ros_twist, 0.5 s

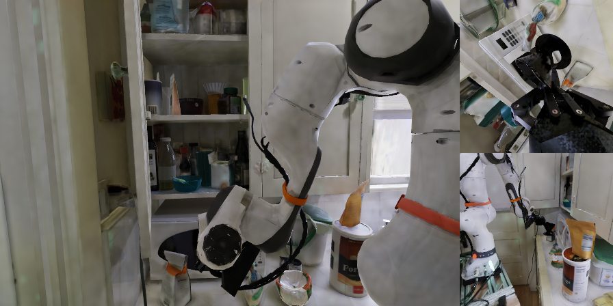R 528 124 220, 81 -31 -50, -12 75 -65, 11. Camera -80 413 598, 85 -51 -10, -52 -86 -1

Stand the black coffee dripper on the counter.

twist: {linear: {x: 0.008, y: -0.006, z: -0.180}, angular: {x: 0.01, y: 0.01, z: 0.01}}
gripper: {position: 0.000}
